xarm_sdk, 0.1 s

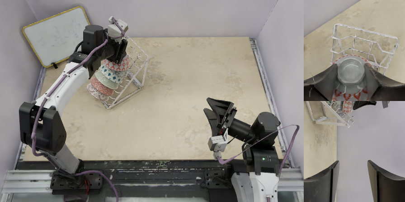R 189 -180 281, 51 85 -10, 19 0 98, 50. L 470 140 248, 77 -44 -46, -55 -83 -11, 47. Camera -165 15 963, 48 -1 -87, 0 -100 1
right.set_servo_cartesian([189.4, -180.3, 280.6, 95.8, -9.3, 148.2])
right.set_gripper_position(491)
left.set_servo_cartesian([469.7, 139.7, 247.6, -166.4, -61.6, -45.4])
left.set_gripper_position(463)

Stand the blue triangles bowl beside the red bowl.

right.set_servo_cartesian([189.4, -180.3, 280.4, 95.9, -9.4, 148.2])
right.set_gripper_position(493)
left.set_servo_cartesian([470.3, 137.4, 239.3, -164.4, -57.7, -46.7])
left.set_gripper_position(38)
